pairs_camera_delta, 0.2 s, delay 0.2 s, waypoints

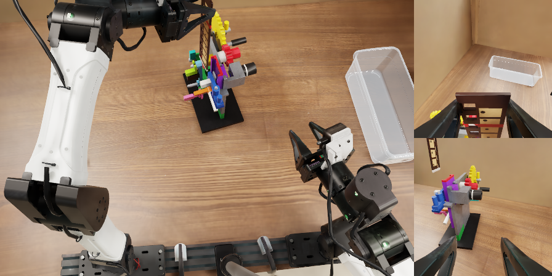R 199 -13 705, -41 -78 47, 91 -39 16, 45. L -7 -234 596, 88 -23 41, 39 84 -37, 43. Camera 891, -1 -37 -93

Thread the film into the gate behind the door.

R: position x=+0 y=+0 z=+0 rotation rx=-0.1 ry=+0.4 rz=+0.3 grip=+1 | L: position x=+17 y=+4 z=-9 rotation rx=+2.8 ry=+3.7 rz=+2.6 grip=-43
